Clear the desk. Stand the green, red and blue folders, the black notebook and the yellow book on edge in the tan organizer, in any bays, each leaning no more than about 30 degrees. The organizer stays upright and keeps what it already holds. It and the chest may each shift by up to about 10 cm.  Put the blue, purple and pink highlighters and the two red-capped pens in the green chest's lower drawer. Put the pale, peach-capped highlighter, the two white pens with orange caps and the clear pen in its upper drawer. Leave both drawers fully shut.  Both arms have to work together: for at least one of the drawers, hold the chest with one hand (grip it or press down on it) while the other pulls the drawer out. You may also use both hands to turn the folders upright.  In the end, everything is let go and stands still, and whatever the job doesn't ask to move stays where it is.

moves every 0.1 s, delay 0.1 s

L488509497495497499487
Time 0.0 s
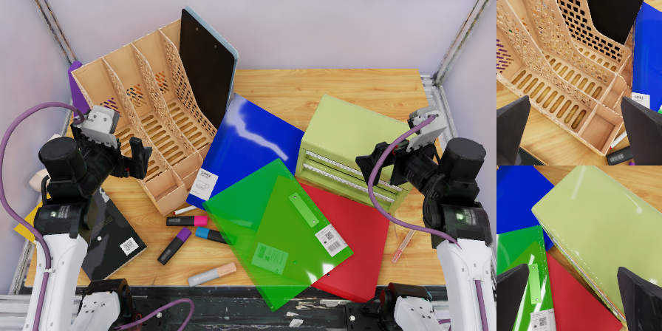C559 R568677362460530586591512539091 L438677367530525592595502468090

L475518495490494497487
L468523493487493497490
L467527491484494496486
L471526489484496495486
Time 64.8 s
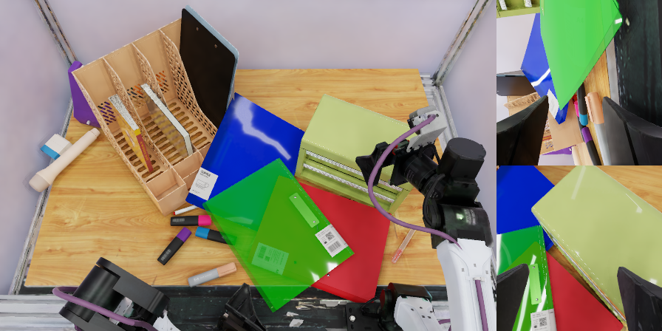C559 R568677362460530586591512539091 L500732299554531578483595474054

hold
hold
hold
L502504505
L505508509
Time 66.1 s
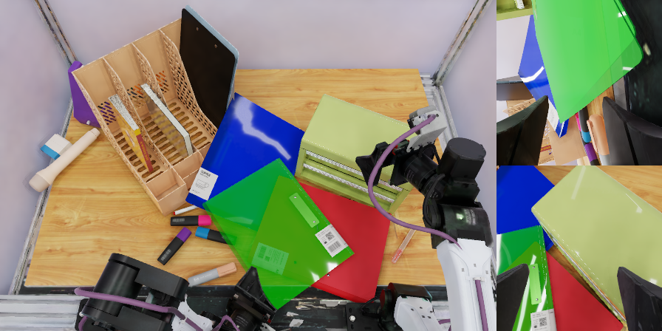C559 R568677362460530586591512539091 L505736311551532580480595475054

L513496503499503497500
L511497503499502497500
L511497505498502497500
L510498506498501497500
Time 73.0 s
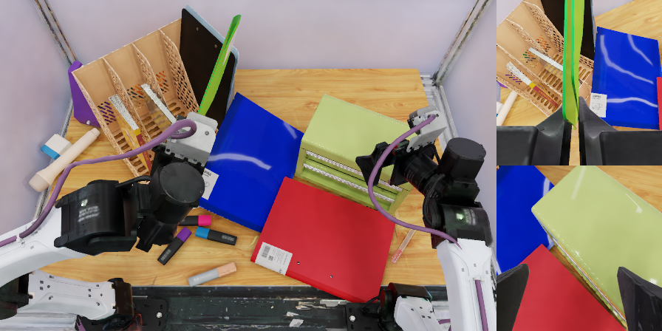C559 R568677362460530586591512538091 L474642342516523596594526478005

L480493513491488487497
L487499512492490491497
L498504508494494496497
L500504508495496497497
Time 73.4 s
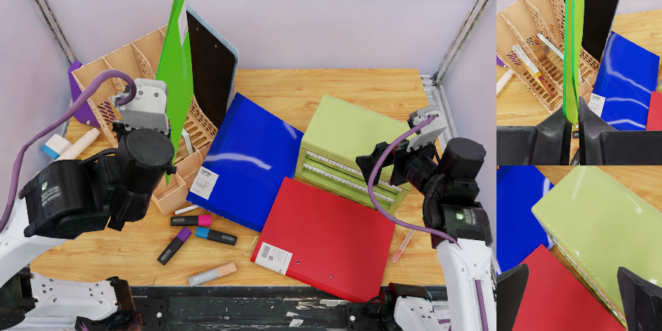C559 R568677362460530586591512538091 L464637346506527596599509492005

L501502507496496497497
L499500509497495497497
L500498509497496497497
L502500508498497497497
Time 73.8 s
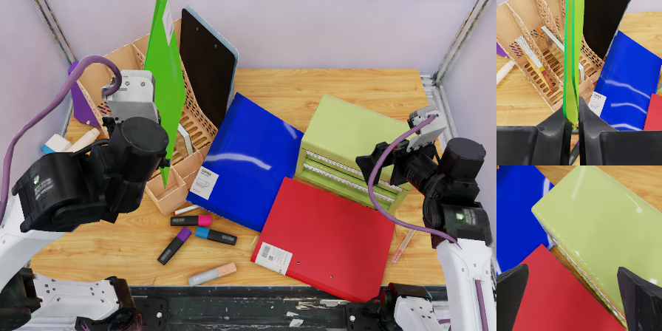C559 R568677362460530586591512538091 L461636347502530595600504496005

L503500508498497498497
L504500508498497498497
L503498509498497498497
L505499508498498498497
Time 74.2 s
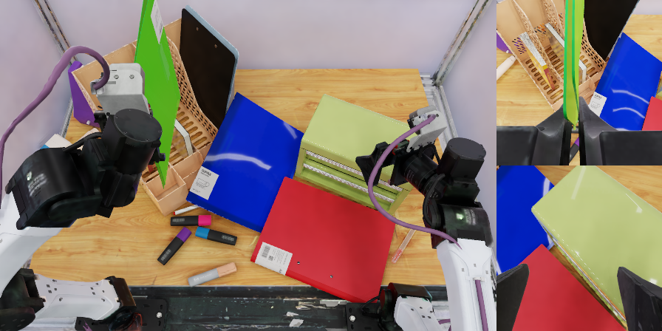C559 R568677362460530586591512538091 L459635348499532595600500501005

L507501507
L510503505
L511503505
L511502506
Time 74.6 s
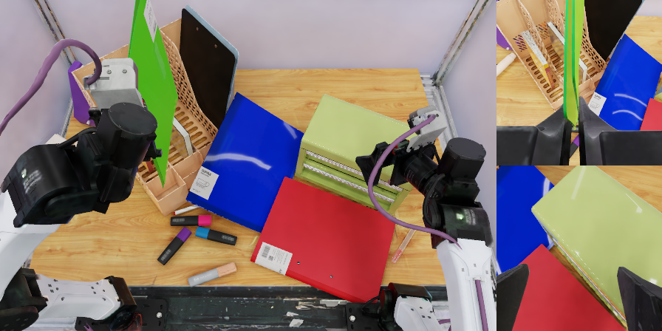C559 R568677362460530586591512538091 L457635348498533594600498503005

L510502506
L510502506
L507500504
L503498502
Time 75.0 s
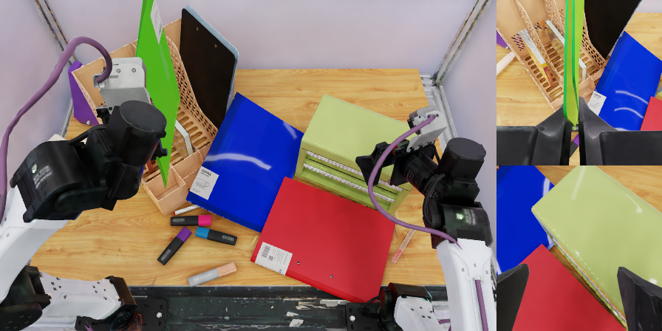C559 R568677362460530586591512538091 L459636349497534594600500503005

L501497501
L501497501
L500498500
hold
